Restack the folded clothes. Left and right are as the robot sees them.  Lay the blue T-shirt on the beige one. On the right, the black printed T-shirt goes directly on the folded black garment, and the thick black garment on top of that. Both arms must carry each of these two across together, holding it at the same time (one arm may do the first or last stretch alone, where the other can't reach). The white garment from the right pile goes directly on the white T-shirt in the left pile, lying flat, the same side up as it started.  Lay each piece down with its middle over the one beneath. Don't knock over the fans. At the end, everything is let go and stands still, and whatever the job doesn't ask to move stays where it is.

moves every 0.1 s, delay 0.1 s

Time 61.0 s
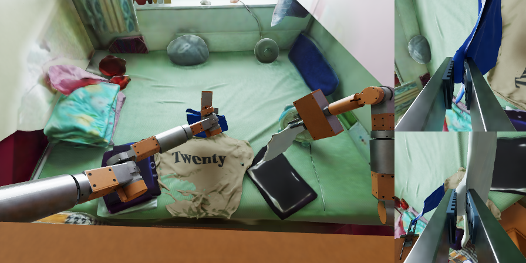C553 R598651372477589540543546423009e629631281 L512670411503572569497569428009e452613306 E500552

hold
L500506497
L500512495
L500512495
L499511493
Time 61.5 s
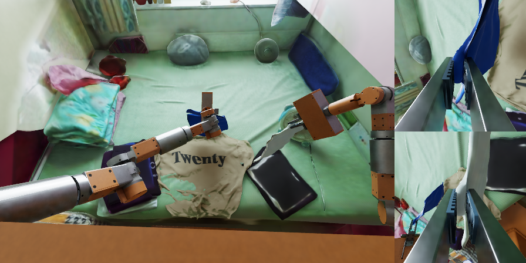C553 R598651372477589540543546423009e629631281 L512672410503571570497570429009e452614305 E500552

L500511491
L500512490
L499512490
L500511490
L500511490
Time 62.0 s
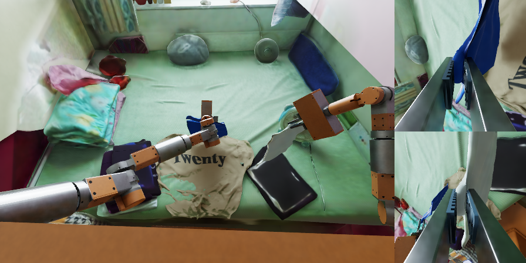C553 R598651372477589540543546423009e629631281 L512679404503572570497570428009e450619302 E500552

L500510491
L500508490
L500507488
L500508487
L500509487
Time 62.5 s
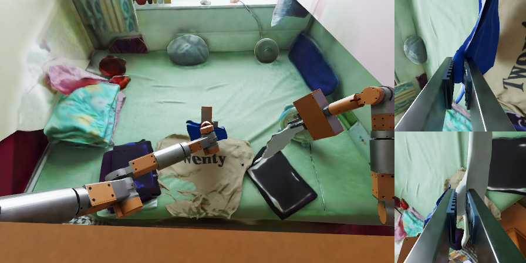C553 R598651372477589540543546423009e629631281 L512681400503571570497570429009e449623298 E500552

L500507487e502510487
L500507487499500501492e502511486
L500509486
L501506490
L500506491
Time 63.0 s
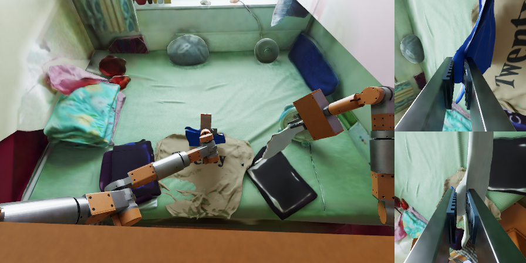C553 R598651372477589540543546423009e629631281 L511686393502572569496569428009e448628293 E500552

L500507489
L500508487
L500509487
L500509488
L500509488499500500492
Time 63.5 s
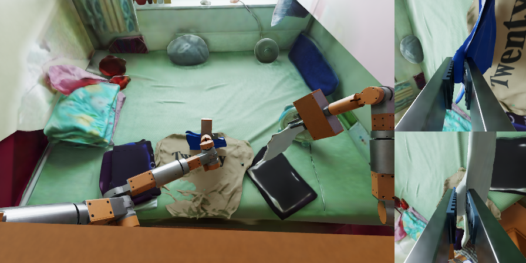C553 R598651373477589540543546423009e629631281 L511688388502572570497570428009e447632289 E500552

L500509488e503508487
L500507490e504507487
L500508489498500500492
L500509489
L500510489
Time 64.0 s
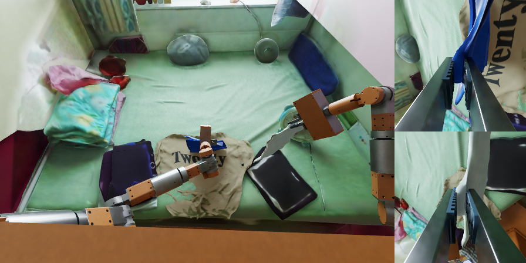C553 R598651372477589540543546423009e629631281 L511693382502573568498568427009e447635284 E500552

L500510489499500500492
L500509488
L500509488499501500492
L500510488
L500508492499500501492e504504490
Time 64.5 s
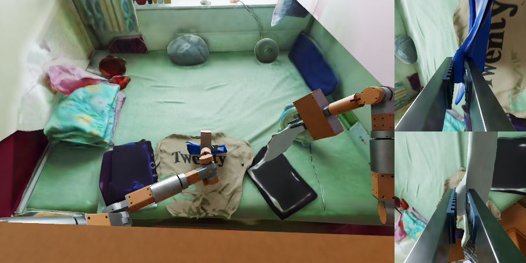C553 R598651373477589540543546423009e629631281 L511697377503574567497567426009e446637280 E500552

L499509492e505503490
L499511490498500500492
L500511489
L500511490498500500492
L500511489
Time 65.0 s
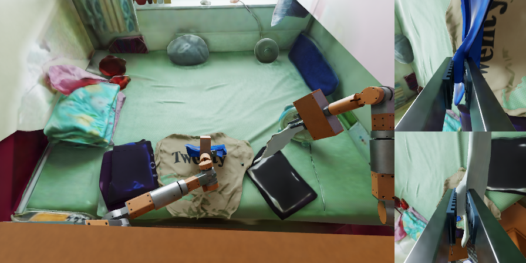C553 R598651373477589540543546423009e629631281 L510702372502576565498565424009e446639276 E500552

L500510490
L500512490498500500492
L500509492
L500508492
L500510491499501501492
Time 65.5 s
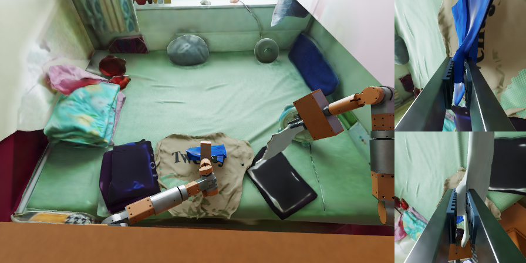C553 R598651373477589540543546423009e629631281 L511706368502577564497564423009e446640273 E500552

L500511490
L499511490498500500492e503503491
L499512490e504503490
L500512490
L500511489498500500492
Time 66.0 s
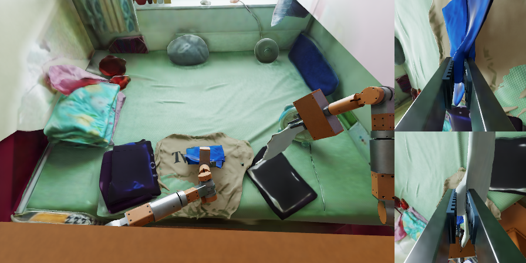C553 R598651373477589540543546423009e629631281 L510712363502578563496563422009e446642270 E500552

L500510491
L500509492
L500511491498500500492
L500512490
L500511491
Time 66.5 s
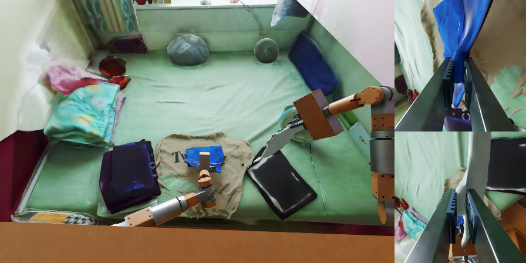C553 R598651372477589540543546423009e629631281 L509718358502580560497560420009e446643268 E500552

L500512490498500501492
L500511490
L500511490498500500492
L499509492
L500509492
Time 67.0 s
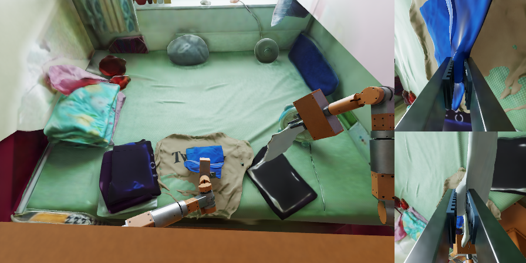C553 R598651372477589540543546423009e629631281 L509723354501581558496558419009e447643266 E500552

L500511491498500500492
L500512490
L500511491
L499512490498500500492
L500512490
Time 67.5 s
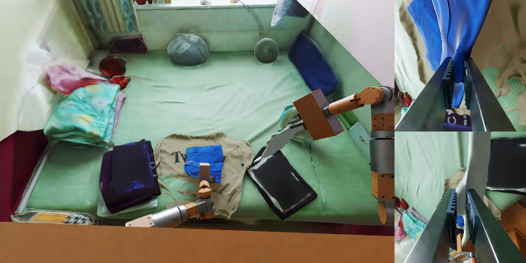C553 R598651373477589540543546423009e629631281 L509729349502583556497556417009e447644264 E500552

L500511491498501500492
L499509492
L499508493
L500510492498500500492
L500510491
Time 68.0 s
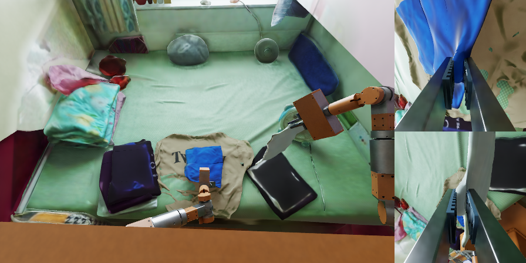C553 R598651373477589540543546423009e629631281 L509733345502584554496554416009e447644263 E500552

L500508493
L500508494499500500492
L500507494
L500506494499500500492
L500506495
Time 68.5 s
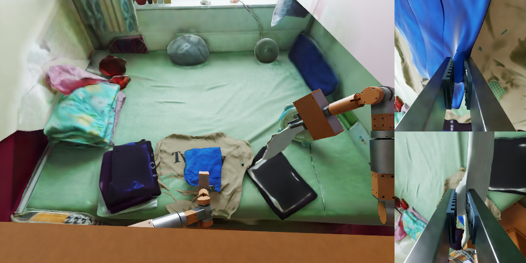C553 R598651372477589540543546423009e629631281 L509737342502585552496552415009e447644263 E500552

L500505496499500501492
L500505496
L501504496
L500504496499500500492
L500502498
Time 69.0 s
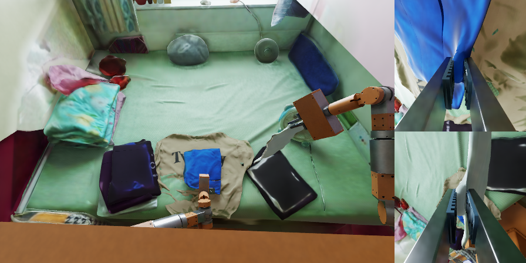C553 R598651372477589540543546423009e629631281 L509740340501586551496551414009e448644262 E500552

L499502499
L500503498
L500503497
L500503497
L500503497
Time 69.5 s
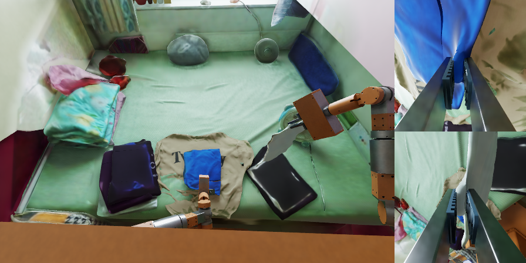C553 R598651373477589540543546423009e629631281 L508741339501586551496551414009e448644262 E500552

L500503497499500500492
L500503497
L500503498
L500503498
L500503497
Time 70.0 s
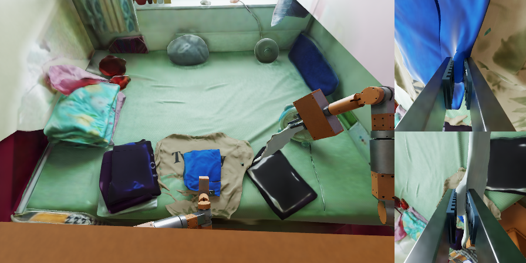C553 R598651372477589540543546423009e629631281 L508742338501586550497550414009e448644262 E500552

L500503497
L500502498
hold
hold
hold
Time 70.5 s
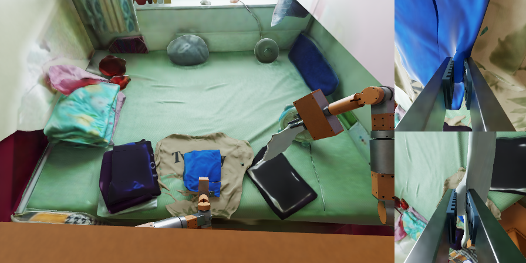C553 R598651373477589540543546423009e629631281 L508743337501586550497550414009e448644262 E500552

hold
hold
L500500500499500500508
hold
L500500500499500500514
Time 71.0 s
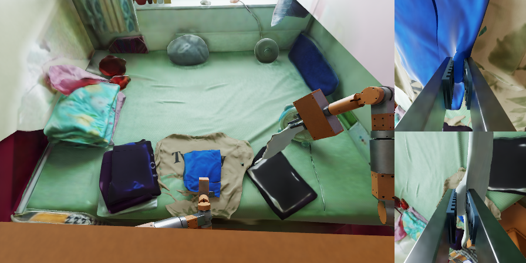C553 R598651373477589540543546423009e629631281 L508743337501587550496550413010e448644262 E500552

L500501500499500500511
L500497499499500500516
L500494498499500499510
L500487494500500499507
L500479490
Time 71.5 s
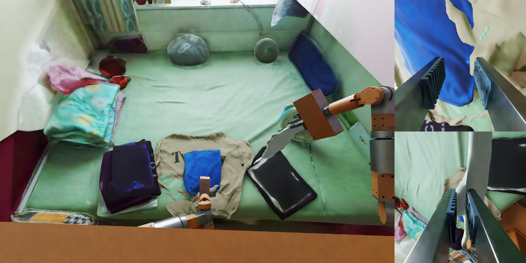C553 R598651372477589540543546423009e629631281 L509738335502587550497550413033e447645258 E500552

L500470488
L500463488
L501458488499500500505
L501456489499500500505e504502476
L501457491499500499505e507500477
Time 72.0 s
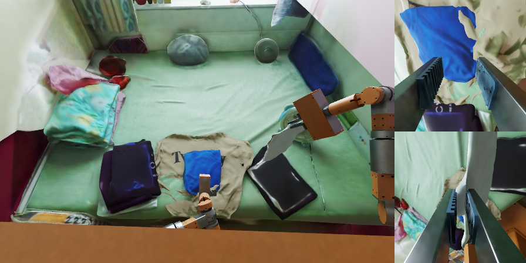C553 R598651372477589540543546423009e629631281 L508717330501587549496549413039e445648248 E500552

L501458491
L502469493
L502481496
L500492498
L501498499
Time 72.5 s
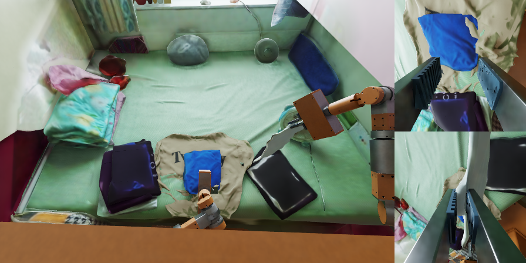C553 R598651373477589540543546423009e629631281 L508704328502587549497549413041e446648243 E500552

hold
hold
hold
hold
hold
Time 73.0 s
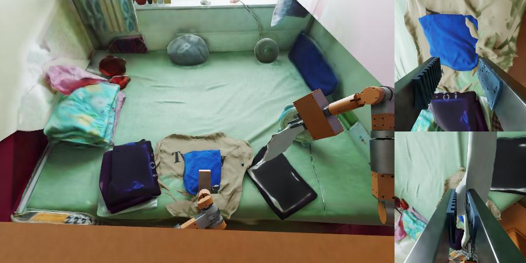C553 R598651373477589540543546423009e629631281 L509704327502587549497549413041e446648243 E500552

hold
hold
hold
L476513498500497502500e489505493
L416540489499488507500e463513475
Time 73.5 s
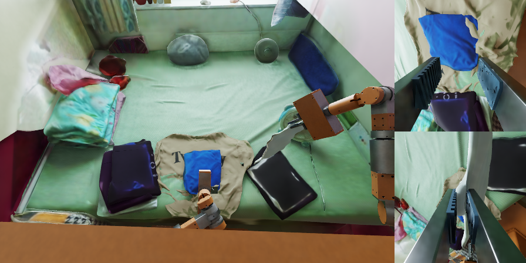C553 R598651372477589540543546423009e629631281 L500708327498587549500549413041e439649238 E500552

L349561476499479514500e435517456
L397540480499486510500e456510470
L392526477501488512500e454504468
L354520474504484516500e438501459
L378514472502488514500e447498466
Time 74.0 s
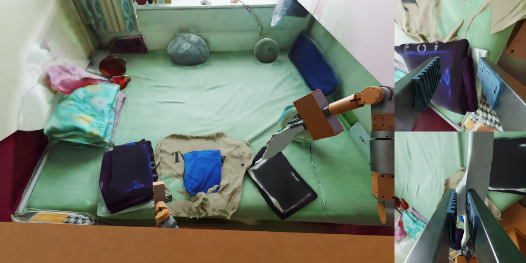C553 R598651372477589540543546423009e629631281 L430727317462581545512553416041e419653225 E500552

L452502489502496506500e478498486
L491500498
hold
hold
hold
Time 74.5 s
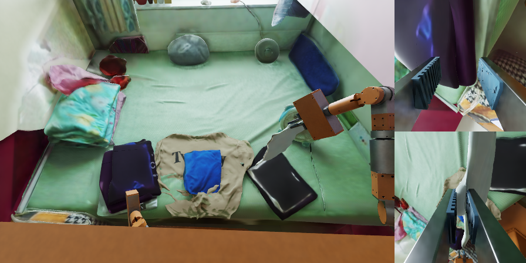C553 R598651372477589540543546423009e629631281 L423727315459579545512554417041e409653219 E500552

hold
hold
hold
hold
hold
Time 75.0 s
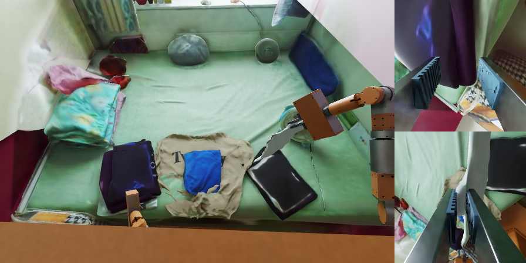C553 R598651372477589540543546423009e629631281 L423727315459579545512554417041e409653219 E500552

hold
hold
hold
hold
hold
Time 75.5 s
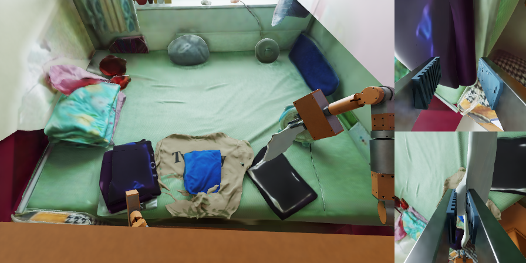C553 R598651372477589540543546423009e629631281 L423727315459579545512554417041e409653219 E500552

hold
hold
hold
hold
hold
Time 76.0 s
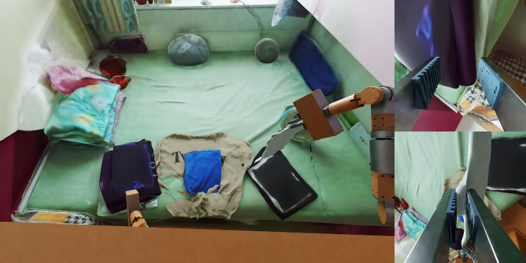C553 R598651372477589540543546423009e629631281 L423727315459579545512554417041e409653219 E500552

hold
hold
hold
hold
hold
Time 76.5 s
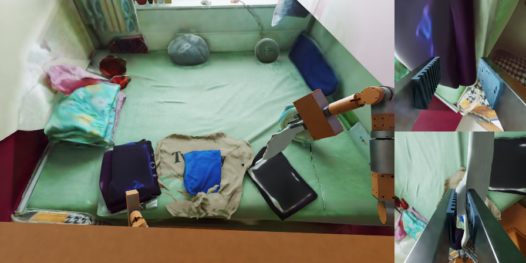C553 R598651372477589540543546423009e629631281 L423727315459579545512554417041e409653219 E500552

hold
hold
hold
hold
hold
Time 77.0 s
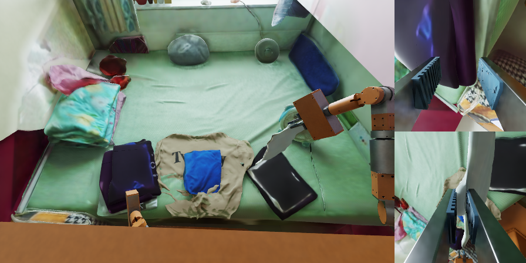C553 R598651372477589540543546423009e629631281 L423727315459579545512554417041e409653219 E500552

hold
hold
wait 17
R498501505500502500492e497500503
R492506516500507501492e487501508
R481512530500512504492e474502514
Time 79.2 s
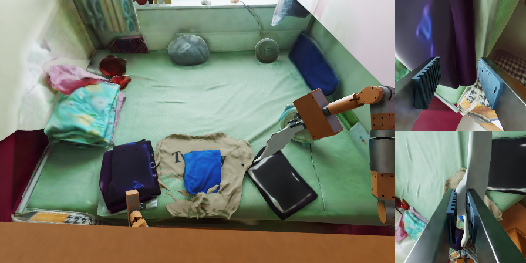C553 R597652378479588543536548420009e623631284 L423727315459579545512554417041e409653219 E500552

R469518541500516505492e462501519
R459522548500519504492e451498523
R450525549500520503492e443495524
R437524548502519503492e435491524
R428521543503516501492e431487521
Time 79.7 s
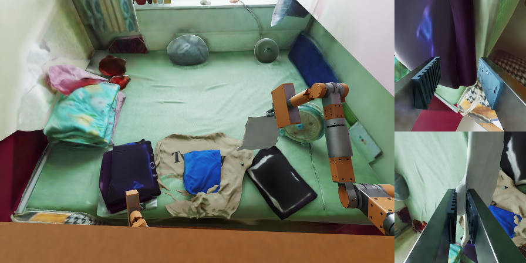C553 R578664402491586550505550414009e601629294 L423727315459579545512554417041e409653219 E500552

R420517536505513499492e429483517
R413511529507510498492e431480512
R410503520509505497492e434478507
R415498511510502498492e442478501
R418493505510499498492e448479498
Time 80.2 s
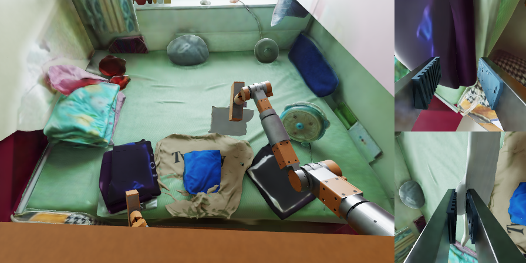C553 R531668419504577564493564424009e567619301 L423727315459579545512554417041e409653219 E500552

R429493500508497498492e457481497
R446492498507497499492e469485496
R468494497504498499492e482492497
R487498498e493497498
R497499500
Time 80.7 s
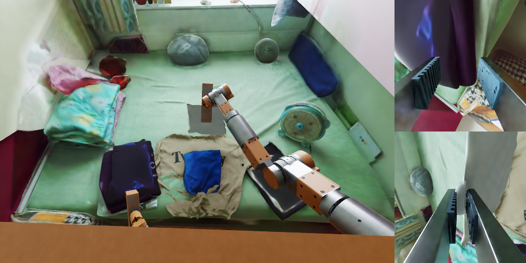C553 R512666419503571570497570429009e553613300 L423727315459579545512554417041e409653219 E500552

hold
hold
hold
R500506498
R500511495
